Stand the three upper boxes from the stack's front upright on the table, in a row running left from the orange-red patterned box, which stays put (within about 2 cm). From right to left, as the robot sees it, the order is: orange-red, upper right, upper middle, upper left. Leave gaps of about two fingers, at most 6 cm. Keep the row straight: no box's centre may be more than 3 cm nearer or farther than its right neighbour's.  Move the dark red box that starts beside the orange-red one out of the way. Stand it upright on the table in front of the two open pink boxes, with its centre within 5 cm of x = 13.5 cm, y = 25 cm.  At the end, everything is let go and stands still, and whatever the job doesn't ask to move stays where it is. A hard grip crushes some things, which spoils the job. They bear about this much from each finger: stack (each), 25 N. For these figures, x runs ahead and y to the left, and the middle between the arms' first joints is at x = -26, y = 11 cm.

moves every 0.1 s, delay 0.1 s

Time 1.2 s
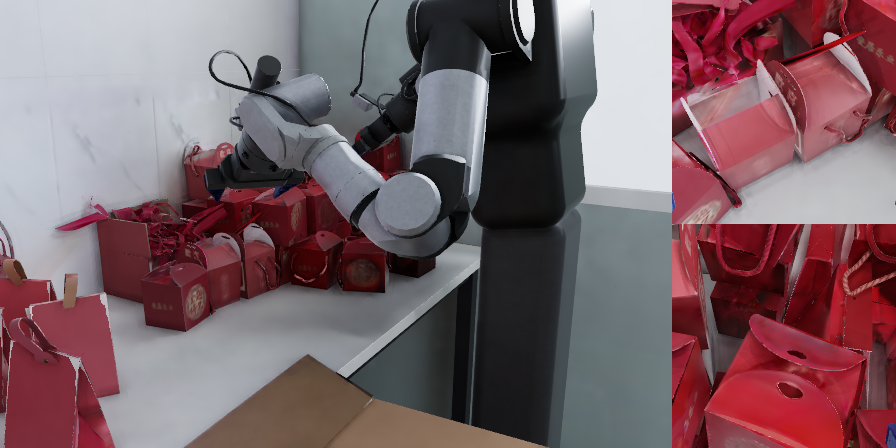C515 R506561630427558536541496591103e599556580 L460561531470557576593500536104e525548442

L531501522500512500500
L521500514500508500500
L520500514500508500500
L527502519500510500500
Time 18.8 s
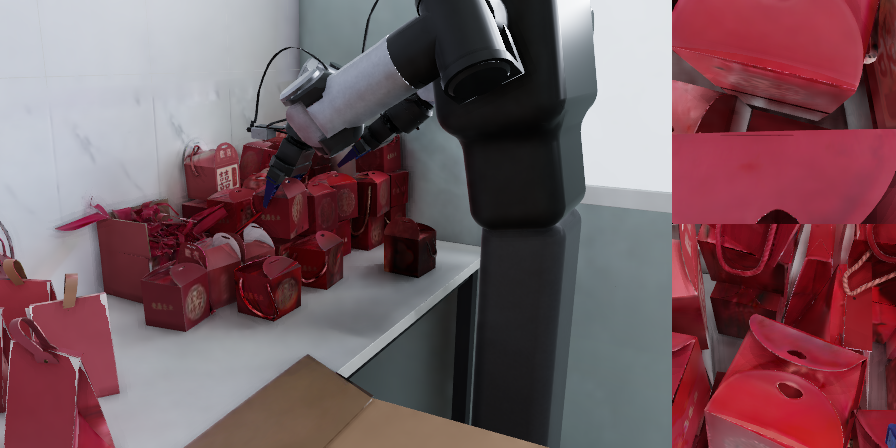C515 R506561630427558536541496591103e599556580 L466575589454586520539499592087e494521512

L502494499
L500501498
L501501498
L501501498
L501501498
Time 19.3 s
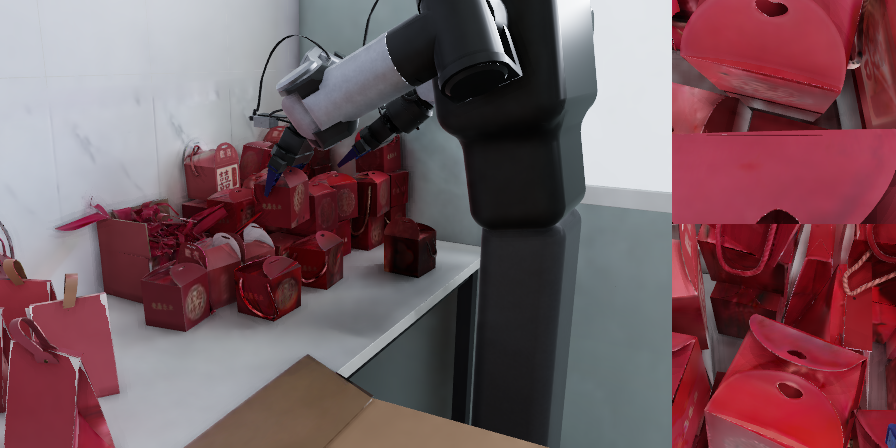C515 R506561630427558536541496591103e599556580 L467571588453586520539500592087e492518512

L500500500
hold
hold
hold
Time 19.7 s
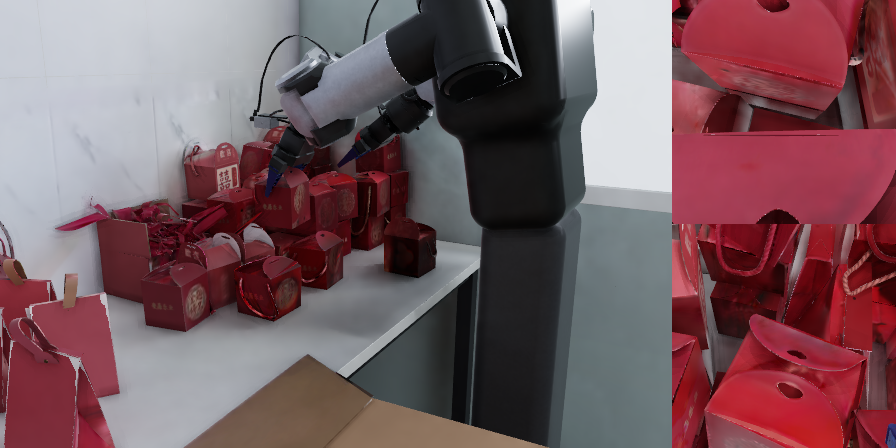C515 R506561630427558536541496591103e599556580 L467571589453586520539500592087e492517512

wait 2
L512498493
L525496486
Re512496516 L526497486
Re515495522 L524497484e491495491
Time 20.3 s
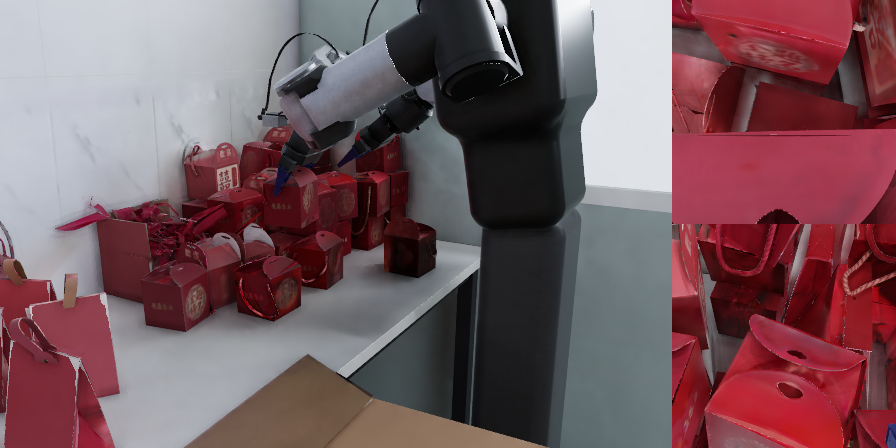C515 R506561630427558536542496591103e600556581 L473570585453586520538499592087e491518510

L526497479e489492490
L527495478
Re513494519 L518497486
Re515492523 L515501482500502500500
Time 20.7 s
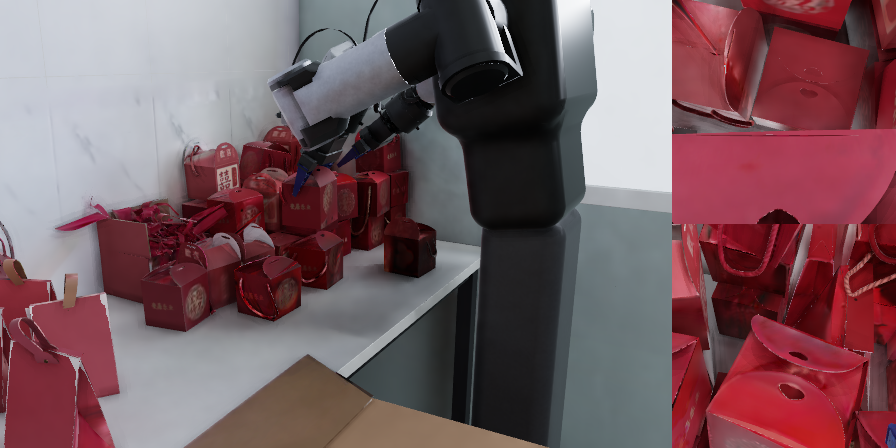C515 R506561630427558536542497591103e603555585 L484568577453586520539499592087e487517506

L517502473e487489485
L520503469499503500500e485483486
L511499482500503501500
Re509494514 L508503481500503501500
